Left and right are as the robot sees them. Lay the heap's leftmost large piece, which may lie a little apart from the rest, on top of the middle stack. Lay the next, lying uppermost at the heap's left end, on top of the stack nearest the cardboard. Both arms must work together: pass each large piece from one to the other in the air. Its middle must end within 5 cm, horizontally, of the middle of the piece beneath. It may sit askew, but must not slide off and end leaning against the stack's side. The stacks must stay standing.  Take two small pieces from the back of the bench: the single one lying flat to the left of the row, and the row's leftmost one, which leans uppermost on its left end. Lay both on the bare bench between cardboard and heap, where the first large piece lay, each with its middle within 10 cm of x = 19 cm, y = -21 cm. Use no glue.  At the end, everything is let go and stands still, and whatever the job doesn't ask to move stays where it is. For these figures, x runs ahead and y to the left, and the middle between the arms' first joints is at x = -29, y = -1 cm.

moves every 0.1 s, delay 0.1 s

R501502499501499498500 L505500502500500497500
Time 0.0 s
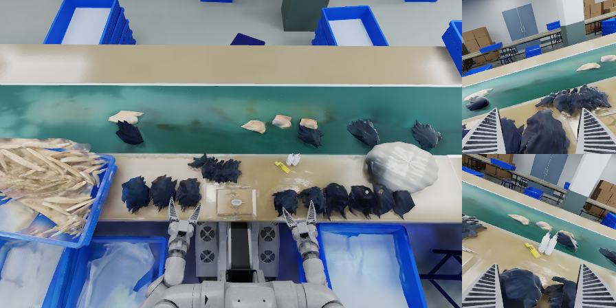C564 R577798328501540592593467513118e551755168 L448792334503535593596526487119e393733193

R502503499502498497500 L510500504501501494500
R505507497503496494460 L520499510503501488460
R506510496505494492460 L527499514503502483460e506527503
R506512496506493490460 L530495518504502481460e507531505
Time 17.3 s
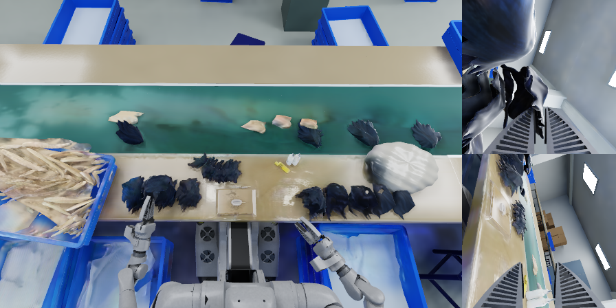C564 R579809312443509582516404522049e599764182 L403805343519462591467411469015e402772216

L501502501
hold
L502500500
L502500500
hold
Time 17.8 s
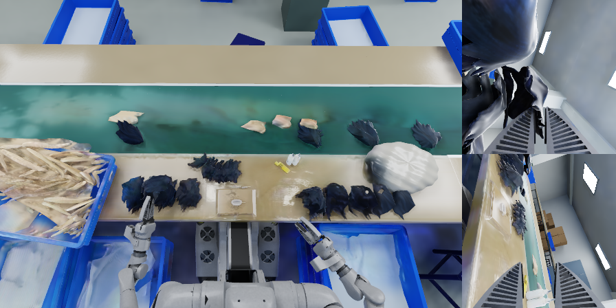C564 R579809312443509582516404522049e600764182 L403806343519462591467411469015e403773216

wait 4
L500502501
L500504501500499502490
L499505502500498502490
L498506502499497503490
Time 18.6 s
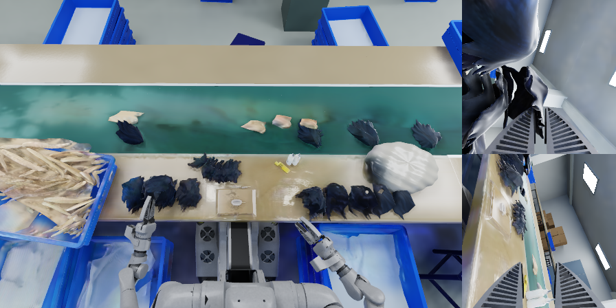C564 R579809312443509582517404522049e600763182 L403806343519462591468410469015e403773216

L499505501499498502540
L499503500499499501540
L499503500500500500535
L498501500500500500511
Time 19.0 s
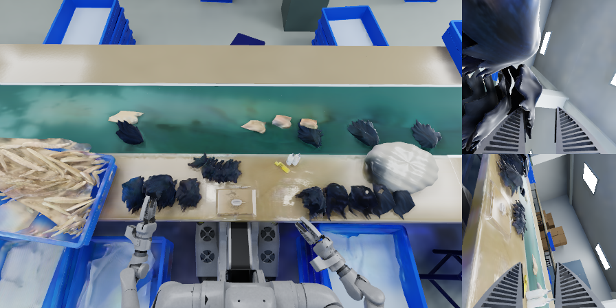C564 R579809312443509582517404522049e600763182 L403807343518463591470410469051e404774216

Le503503499
Le504503498
hold
hold
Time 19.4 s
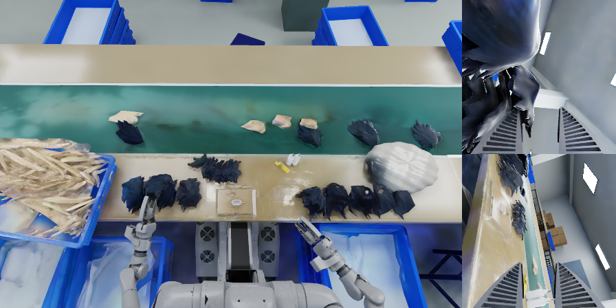C564 R579809312443509582517404522049e600763182 L403807343518463591470410470057e404774216

L499502497
L498503494500499500500
L497506487498499501509
L496509481496499502509
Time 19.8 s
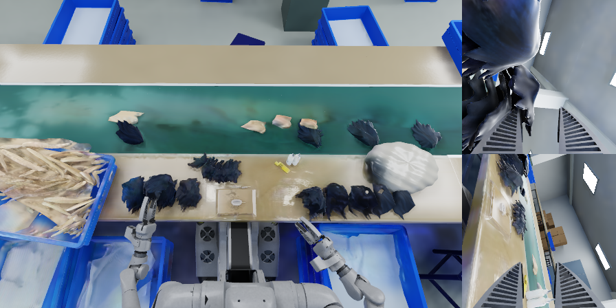C564 R579809312443509582517404522049e600763182 L403808342518463591470410470059e404774215

L495512475492500505505
L495514471489501506500
L499512471489502507500e501479465
L506510474489503508500e502479467
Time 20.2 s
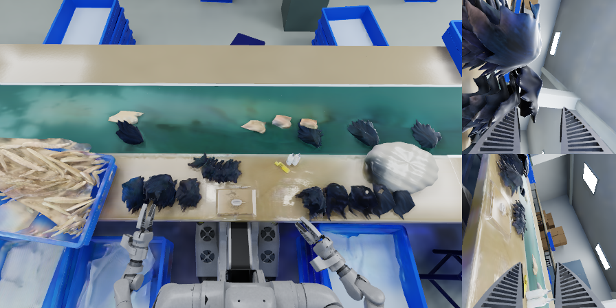C564 R579809312443509582517404522049e600763182 L401812333521475594477405479065e404768206

L521504481493505506463
L529499488496506505463
L532496493498506505482
L532495494499506506505
